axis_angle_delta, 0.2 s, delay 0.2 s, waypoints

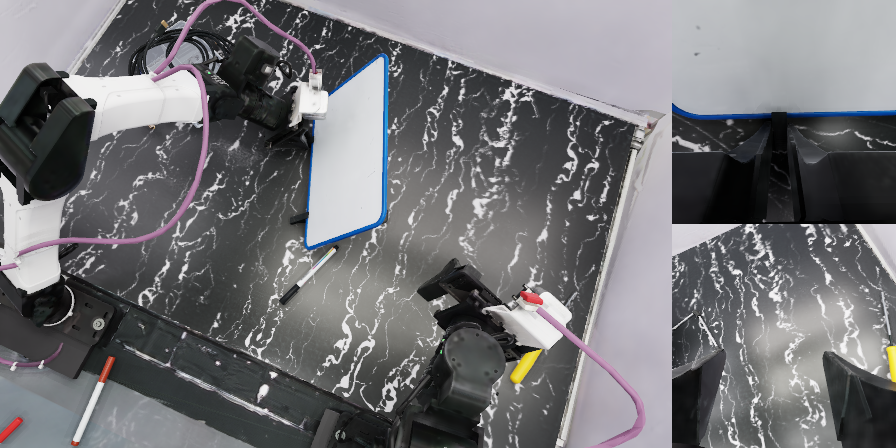R 265 -313 193, 92 -20 -33, -28 -93 -23, 88. L 453 46 23, 25 -72 -65, -94 -34 2, 13. Camera 84 -164 822, 28 11 -95, 39 -92 1

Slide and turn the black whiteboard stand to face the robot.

right position: 0.0 0.0 0.0
left position: -2.2 1.8 0.2; rotation: 0.04 0.04 1.00 13.0; gripper: 0.0
